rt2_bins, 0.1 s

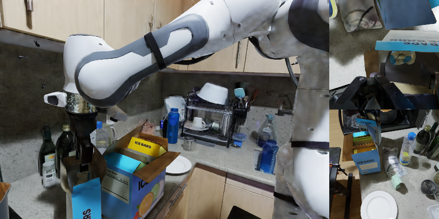R 528 246 229, 17 -5 -98, -94 29 -17, 56. Camera 90 469 478, 57 -81 -17, -81 -58 7

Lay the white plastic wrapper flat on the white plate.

0 128 128 119 127 127 128 94
